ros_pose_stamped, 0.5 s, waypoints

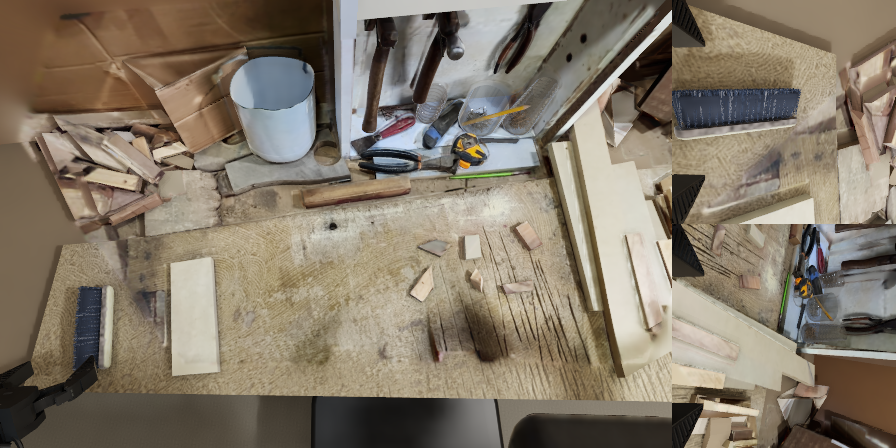R 267 -462 243, 76 28 -58, 35 -94 1, 108. L 179 709 97, 55 6 -83, 11 -99 0, 108. Camera 159 202 864, 36 1 -93, 2 -100 -1
right_pose: {position: {x: 0.2672, y: -0.4617, z: 0.2432}, orientation: {x: -0.876, y: -0.160, z: -0.449, w: 0.078}}
right_gripper: {position: 0.1078}
left_pose: {position: {x: 0.1789, y: 0.7093, z: 0.0969}, orientation: {x: -0.955, y: -0.051, z: -0.291, w: 0.015}}
left_gripper: {position: 0.1078}

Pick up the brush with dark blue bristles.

left_pose: {position: {x: 0.2201, y: 0.7139, z: 0.0377}, orientation: {x: -0.953, y: -0.085, z: -0.290, w: 0.023}}
left_gripper: {position: 0.0794}
